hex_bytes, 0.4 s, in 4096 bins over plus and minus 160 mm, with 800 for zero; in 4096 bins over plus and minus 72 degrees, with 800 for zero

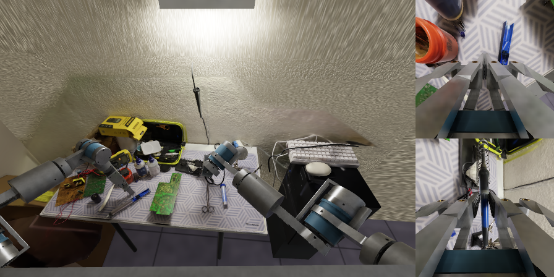R -18 747 613, -7 74 66, 16 -65 74, 19. L -373 823 509, 12 98 13, 71 0 -70, 0. Base. Camera 844, -1 69 73, 100 1 0

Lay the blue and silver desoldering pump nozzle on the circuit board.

7FC803800800800800FFF8128746417F980383697D800800800
